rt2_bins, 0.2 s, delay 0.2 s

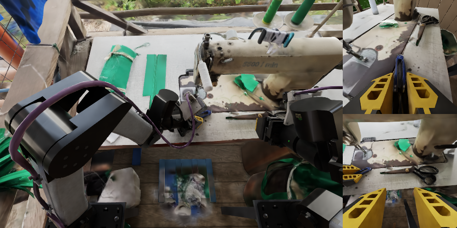R 227 -229 129, 69 -3 -72, -5 -100 0, 49. L 309 -44 12, 35 -80 -48, -91 -41 3, 21. Camera 28 53 566, 47 -1 -88, -1 -100 0

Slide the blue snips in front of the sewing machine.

0 128 128 128 128 128 128 117 121 133 123 128 128 132 255
